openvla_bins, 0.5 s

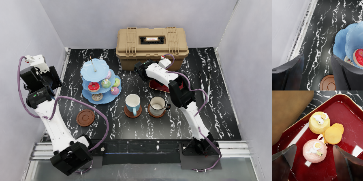R 177 -94 1063, 76 -22 62, 57 69 -45, 67. L -409 -52 812, -26 -47 84, 95 -29 13, 49. Camera 947, -3 -51 -86

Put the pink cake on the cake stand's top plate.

129 136 142 128 128 128 191 128 128 128 128 128 128 141
